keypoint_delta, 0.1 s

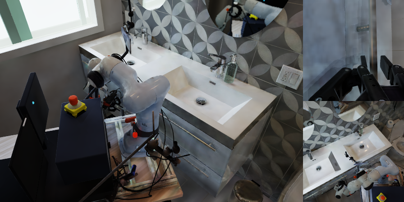R -252 1148 1348, 66 74 14, -57 61 -54, 30. Camera 802, 0 62 78, 100 0 0

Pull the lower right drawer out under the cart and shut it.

R492485500497503498502497502
